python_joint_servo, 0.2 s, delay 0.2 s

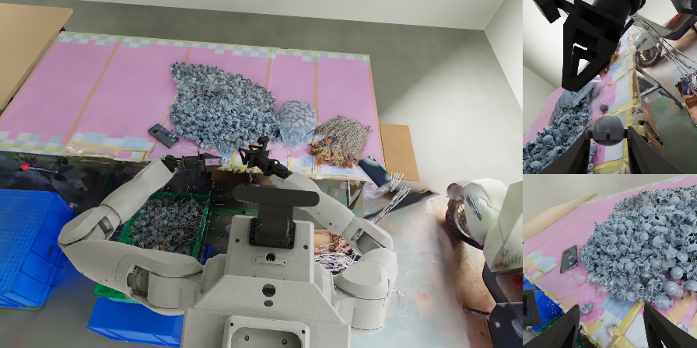R joints -38 -28 60 98 -72 -10 -17, 638 129 134, 68 70 -20, 59 -69 -41, 54. L joints 33 64 -54 -89 26 -44 36, 577 230 111, 24 -96 -13, -73 -8 -68, 31. Camera -165 14 1214, 54 3 -84, 9 -100 2
right.servo_j([-0.661, -0.480, 1.052, 1.717, -1.265, -0.179, -0.292])
right.gripper.move(0.054)
left.servo_j([0.575, 1.110, -0.937, -1.550, 0.455, -0.776, 0.627])
left.gripper.move(0.031)

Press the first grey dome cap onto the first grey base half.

right.servo_j([-0.721, -0.499, 1.050, 1.696, -1.317, -0.334, -0.333])
right.gripper.move(0.055)
left.servo_j([0.375, 1.391, -0.885, -1.743, 0.439, -0.811, 0.550])
left.gripper.move(0.000)
